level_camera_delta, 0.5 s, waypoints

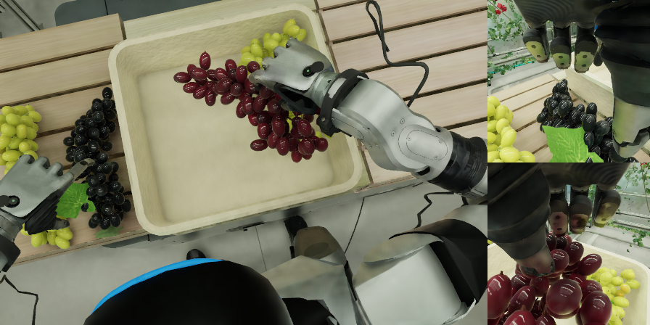R 44 531 205, -6 100 2, 74 6 -67, 26, tips -6 -88 133, -10 -130 139, 3 -89 86, 15 -87 85, 32 -94 83. L -252 586 76, 14 99 2, 35 -7 94, 81, tips -8 56 136, -10 158 131, 9 87 86, 22 90 85, 38 96 78. Camera 1022, 0 98 21, 100 0 0

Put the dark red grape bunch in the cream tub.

R500559491506515497474t500500500i500500500 L500500500500500500499t500500500i500500500
